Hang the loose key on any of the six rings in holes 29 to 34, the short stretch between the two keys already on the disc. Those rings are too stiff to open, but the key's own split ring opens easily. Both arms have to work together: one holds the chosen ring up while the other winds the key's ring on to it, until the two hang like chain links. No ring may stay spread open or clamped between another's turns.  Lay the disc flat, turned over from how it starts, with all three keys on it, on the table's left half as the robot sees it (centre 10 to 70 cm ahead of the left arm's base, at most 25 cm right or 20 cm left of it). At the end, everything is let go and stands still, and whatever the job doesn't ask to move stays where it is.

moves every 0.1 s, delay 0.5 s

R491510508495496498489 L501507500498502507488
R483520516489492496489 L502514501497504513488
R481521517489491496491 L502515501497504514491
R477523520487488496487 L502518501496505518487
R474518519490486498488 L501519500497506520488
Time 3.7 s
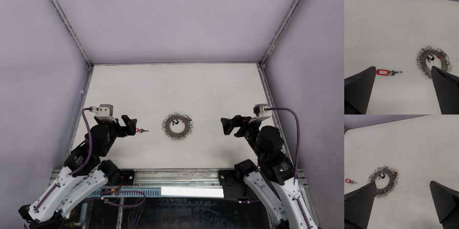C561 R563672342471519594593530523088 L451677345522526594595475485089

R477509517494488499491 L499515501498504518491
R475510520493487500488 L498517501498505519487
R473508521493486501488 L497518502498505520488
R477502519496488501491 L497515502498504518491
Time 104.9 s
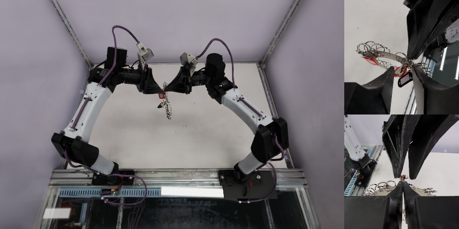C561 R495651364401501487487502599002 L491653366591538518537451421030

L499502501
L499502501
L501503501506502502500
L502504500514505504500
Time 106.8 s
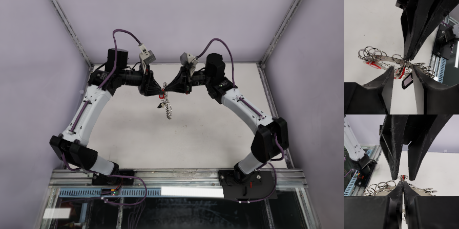C561 R495651364401501487487502599002 L492652365591537519533464413030

L500500500500500500495
L500500500500500500495
L500500499500500500495
L500500500500500500495
L500500500500500500495
L500499500500500500495
L500499500500500500495
L500499500500500500495
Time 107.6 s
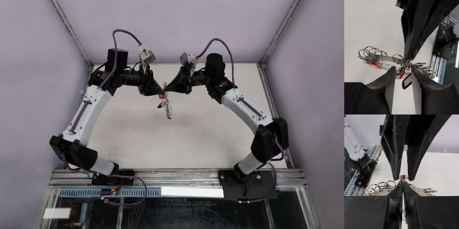C561 R495651364401501487487502599002 L492653365591537519533464413025

L500499500500500500495
L500499500500500500495
L500499500500500500495
L500499500500500500508
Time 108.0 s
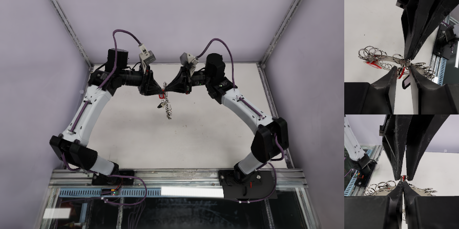C561 R495651364401501487487502599002 L492653365591537519533464413020

hold
hold
hold
L500499499507503502500
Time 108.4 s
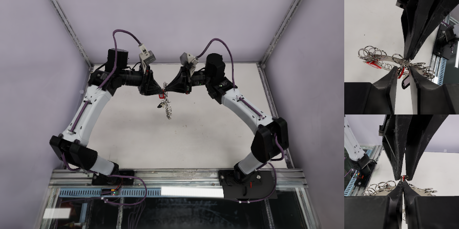C561 R495651364401501487487502599002 L492653365591537519533464413019

L501499499515506503500
L500499498522509505500
L500499498526511505500
L500500497528511506500
L500501497529512506500
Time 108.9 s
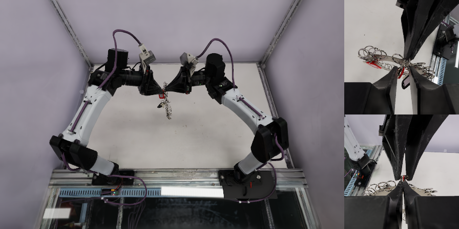C561 R495651364401501487487502599002 L492653365591537519533464413019

L500502497529512506500
L500502498529512506500
L500503498529512506500
L500503498529512506500
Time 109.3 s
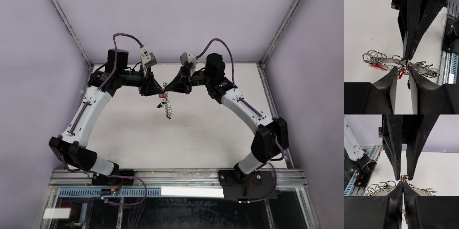C561 R495651365401501487487502599002 L492652365591537519527481406019

L500503499530512506500
L500503499529512506500
L501503499529512506500
L501503499529512506500
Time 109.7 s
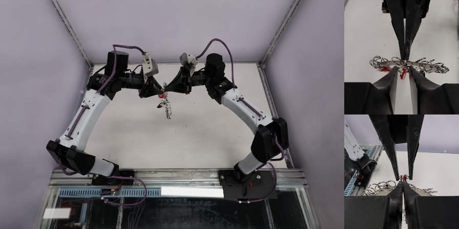C561 R494651364401501487487502599002 L492652364591537519517508402019

L501503500530511506500
L501503500530511506500
L501503500530512506500
L501503500529512506500
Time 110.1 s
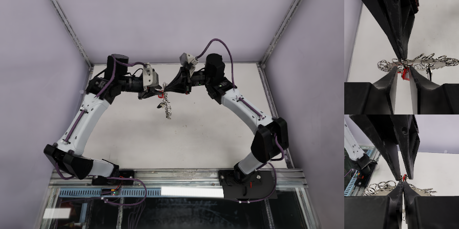C561 R494651364401501486486502599002 L491653363591537518505534406019

L501503501529512506500
L501504501529512506500
L501504501530512506500
L501504501530512506500
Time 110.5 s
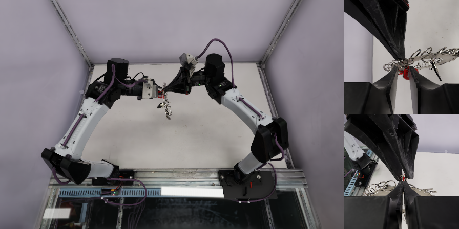C561 R494651364401501486486502599002 L491653362591537518493558419019

L501503501522509504500
L501502501514506503500
L501502501507503501500
L501502501504502501500
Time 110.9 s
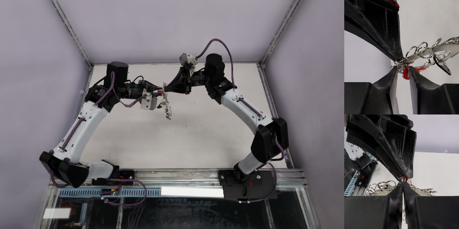C561 R494651364401501486486502599002 L491654362591538518481576438019

L501502501
L501502501
L501502501
L501502501
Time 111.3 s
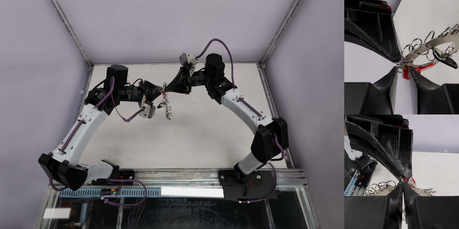C561 R494651364401501487487502599002 L491654362591538518473585455019

hold
hold
hold
hold
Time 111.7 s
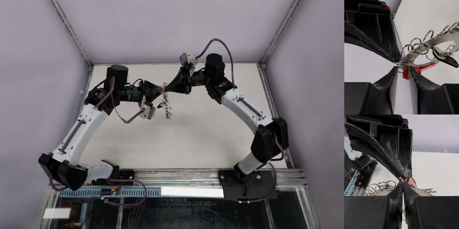C561 R494651364401501487487502599002 L491654362591538518472586458019

hold
L500501500499500500514
L500501500499500500510
L500502500499500500508
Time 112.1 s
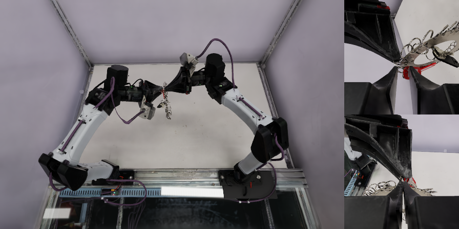C561 R494651364401501487487502599002 L491654362591538518472587459019

hold
L500502499
hold
hold
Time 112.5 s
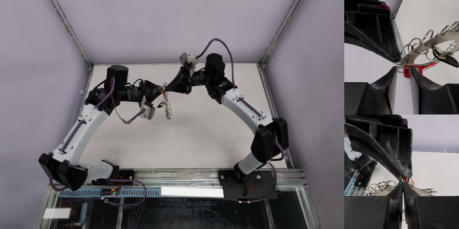C561 R494651364401501487487502599002 L491654362591538518472587459026

hold
hold
hold
L499500499491497498500
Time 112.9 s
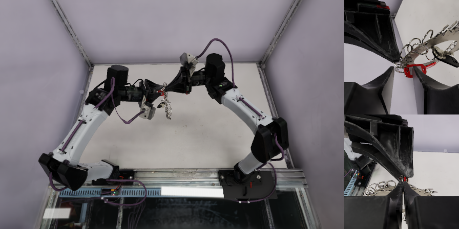C561 R494651364401501487487502599002 L491654362591538518472587459030

L499499499484493497500
L498498500477491495500
L498496500474490495500
L497493501472489494500
L498492501471489494500
L497492500470488494500
L498493500470489493500
L499493499470489493500
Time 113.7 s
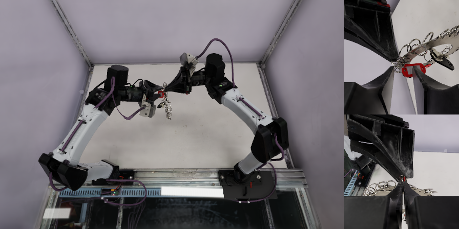C561 R494651364401501487487502599002 L491655362591538518477582447030

L500494499470489493500
L501493499470489493500
L501493499470489493500
L500493500470489493500
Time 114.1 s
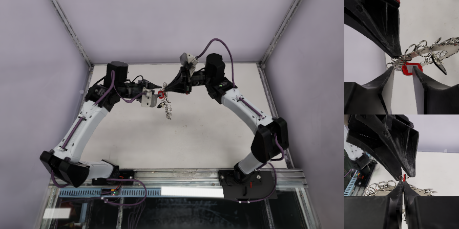C561 R494651364401501487487502599002 L490654363591538519487567427030

L500493500470489493500
L500492500470489493500
L501492499471490492500
L501492499471490492500
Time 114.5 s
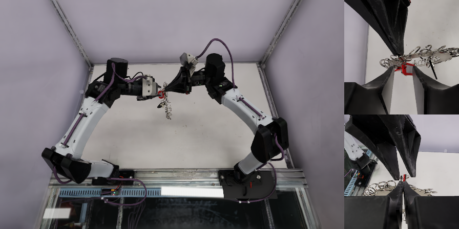C561 R494651364401501487487502599002 L490654363590538519500546411030

L501492499471490492500
L501492500471490492500
L501491500471490493500
L501492500471489493500
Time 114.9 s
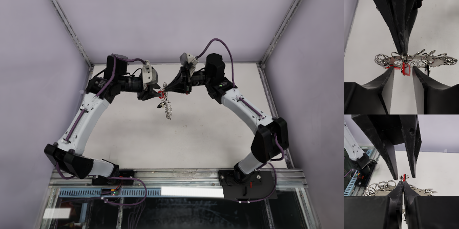C561 R494651364401501487487502599002 L490654364590539520513520403030

L501491500471489493500
L501492499479493494500
L501491500487496495500
L501491500494499496500
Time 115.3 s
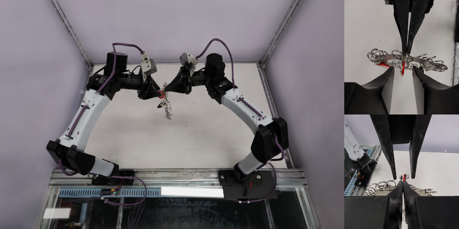C561 R494651364401501487487502599002 L490654364590539519524493403030

L501490500497500497500
L501491501
L501491501
L501492501
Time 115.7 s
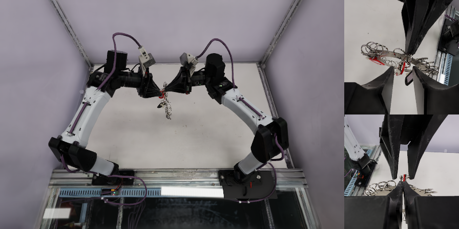C561 R494651364401501487487502599002 L490654364590539519533469411030

L501495500
hold
hold
hold
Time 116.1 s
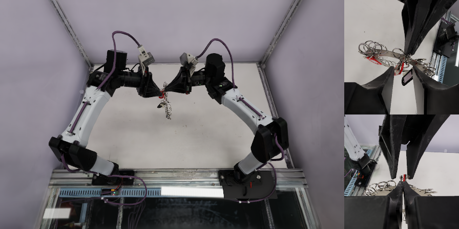C561 R494651364401501487487502599002 L490654364590539519534464413030

hold
hold
hold
L501500503
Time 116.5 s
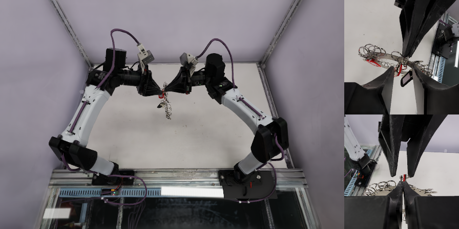C561 R494651364401501487487502599002 L490652364591537518532464412030

L503501505
L503501505
L503501503
L502499502
L502498501
L501498501
L501499501
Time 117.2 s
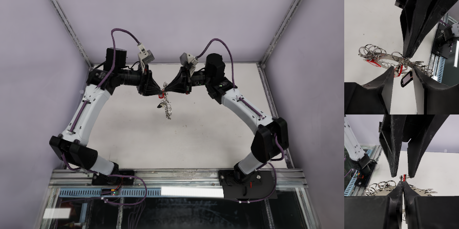C561 R494651364401501487487502599002 L491652365591537518532463413030

hold
hold
hold
L500500502
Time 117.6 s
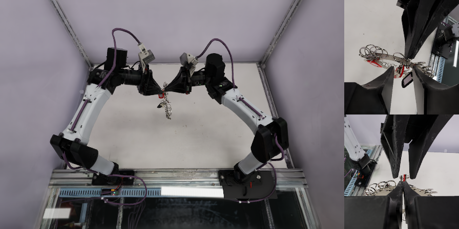C561 R494651364401501487487502599002 L491652365591538518532463413030

hold
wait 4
L501502500
L502502499
L502503499500500501495
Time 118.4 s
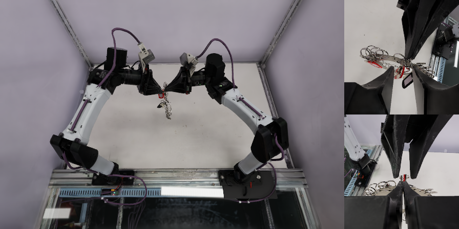C561 R494651364401501487487502599002 L491652366591537518532464413030

L501503499500500501495
L501503498500500501495
L501503498500500501495
L501503498500500501495
L501503498500500501495
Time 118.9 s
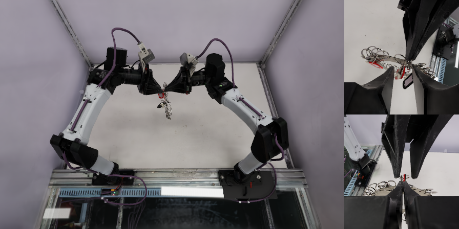C561 R494651364401501487487502599002 L491652366591537519533464413029

L500503499500500500495
L499502499500500500495
L499503500500499500495
L499503500499500501495
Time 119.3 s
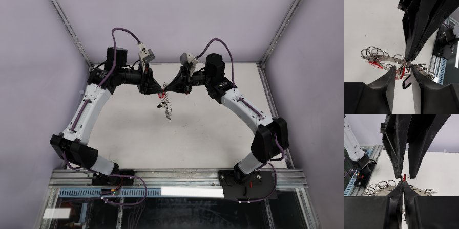C561 R494651365401501487487502599002 L491652366591537519533464413023

L499502500499500501495
L499501500499500501508
hold
hold
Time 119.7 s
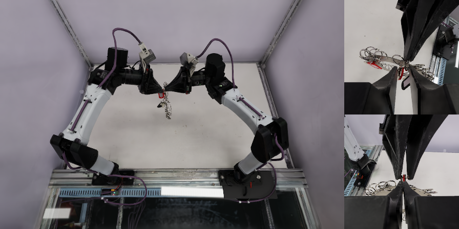C561 R494651365401501488488502599002 L492652366591537519532464412019

hold
L500500500507503502500
L500500500515506503500
L500499499523509504500
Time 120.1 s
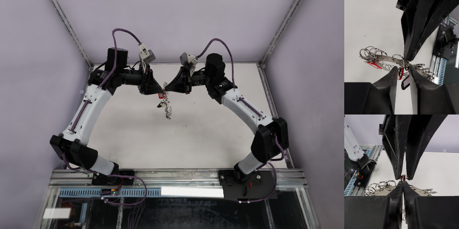C561 R494651365401501488488502599002 L492652366591537519533464412019

L500498499527510505500
L499498498529511505500
L499499498530511505500
L499499497531511505500
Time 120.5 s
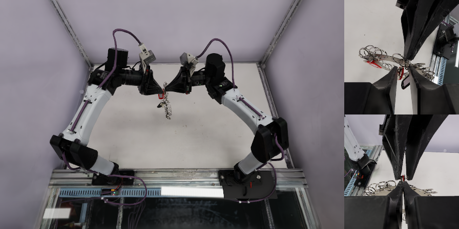C561 R495651365401501487487502599002 L491653365591538518532466412019

L499499498531511505500
L498498499532511505500
L498498499532511505500
L499498500532511505500
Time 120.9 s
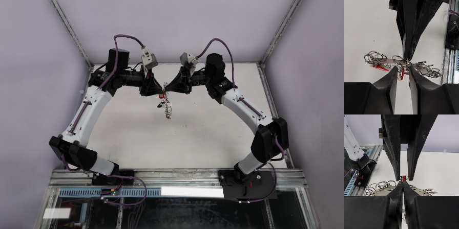C561 R495651365401502487487502599002 L492653365591538518524486404019

L498498500532511505500
L498499500531511505500
L498499500531511505500
L499500500531511505500
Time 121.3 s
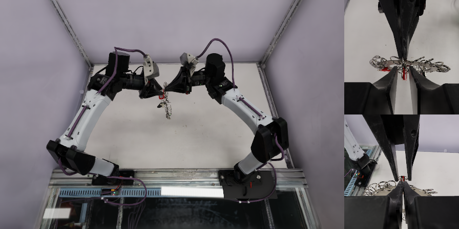C561 R495651364401502487487502599002 L492653363591538517513513402019

L498500500531511505500
L498500501531511505500
L498500501531510505500
L499500501531510505500
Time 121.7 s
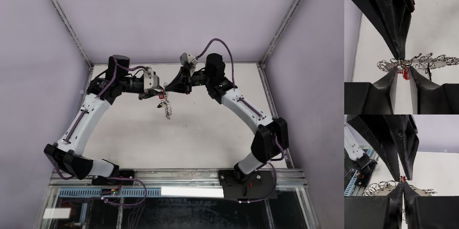C561 R495651364401502487487502599002 L492653363591538517501539408019

L499500501531510505500
L498501501530510506500
L498501501530511506500
L498501501523508504500
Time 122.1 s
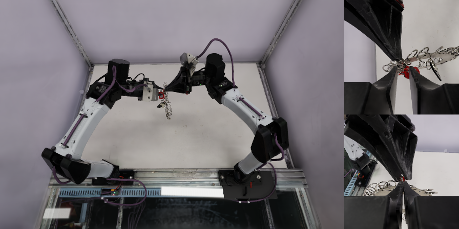C561 R495651364401502487487502599002 L492654362591538516488562422019

L499501501515505503500
L500501500508503501500
L500501500504501500500
L500502500
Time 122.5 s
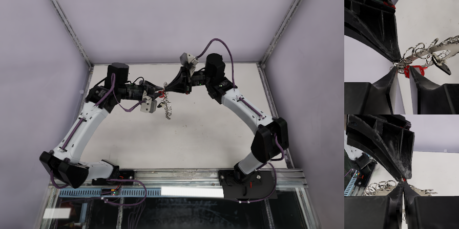C561 R495651364401502487487502599002 L492654362591537517478579443019

L500502499
L500502499
L500502500
L499502500
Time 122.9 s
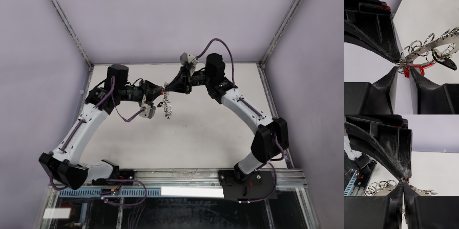C561 R495651365401501487487502599002 L491654362591538518473586456019

L500502500
L500502499
L500502499
hold
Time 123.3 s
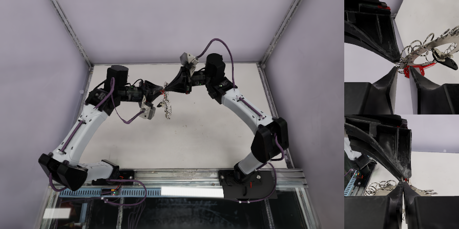C561 R495651365401501487487502599002 L491654362591537518473587459019

L499502500499500501514
L500502499499500501510
L500501499499501501508
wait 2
L502498499
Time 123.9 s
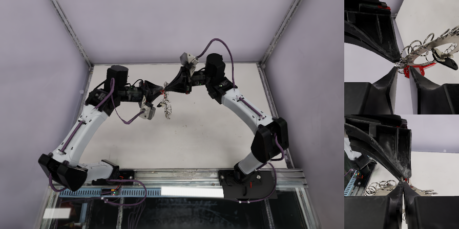C561 R495651365401501487487502599002 L491654362591537518473587459020

L502497500
L502496500
L502496500
L502495499
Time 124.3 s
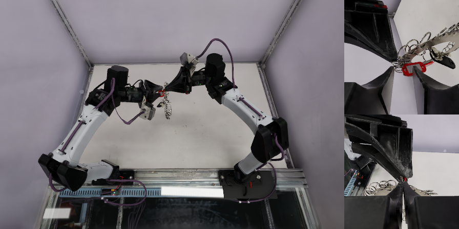C561 R495651365401501487487502599002 L491655362590538518472586458030

L501494499
L501494499
L501494499
L501496499
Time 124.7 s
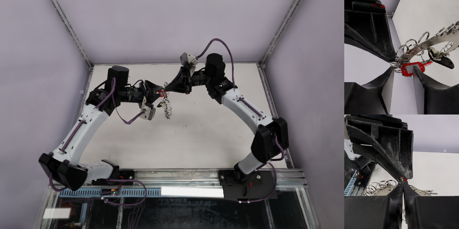C561 R495651364401501487487502599002 L491656362590539518471586458030

L500498499
hold
hold
hold
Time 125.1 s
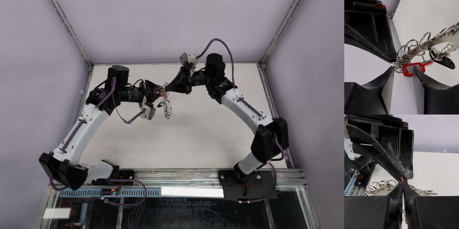C561 R495651364401501487487502599002 L491655362590539518471586458030

hold
L499499500494496498500
L499498500486494497500
L498497501480491495500
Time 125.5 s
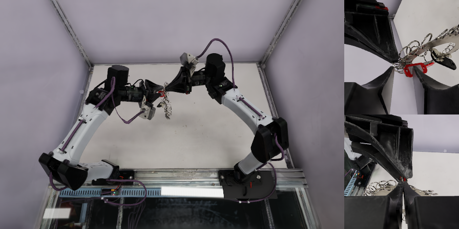C561 R495651364401501487487502599002 L491655362591538517472586458030

L498496501476489495500
L498500501473489495500
L498503501471488495500
L498504502470488495500
L498504501470488495500
L498503501470488495500
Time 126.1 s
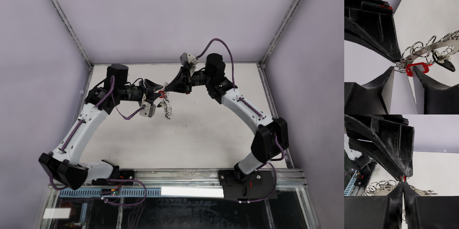C561 R495651364401501487487502599002 L491653362591537518476583450030

L498503501470488495500
L498503501470488495500
L498503501470488495500
L498503501470488495500
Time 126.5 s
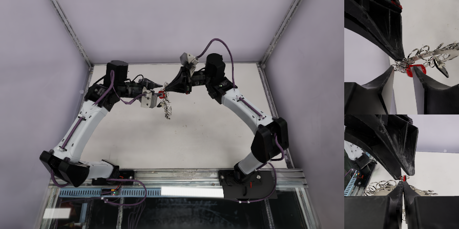C561 R495651364401501487487502599002 L491652362591537518485570430030

L498503501470488495500
L499503501470488495500
L499503501470488495500
L499503500477491496500
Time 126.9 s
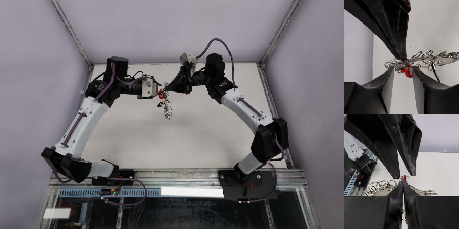C561 R495651364401501487487502599002 L491652363591537518496551414030

L499503499485494497500
L499502499491497498500
L499501499495498499500
L499502500496498499500
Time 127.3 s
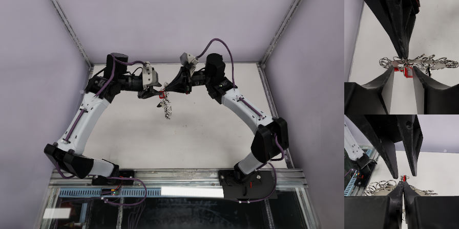C561 R495651364401501487487502599002 L491652364591537518508528404030

L499502501497499500500
L499502501
hold
hold
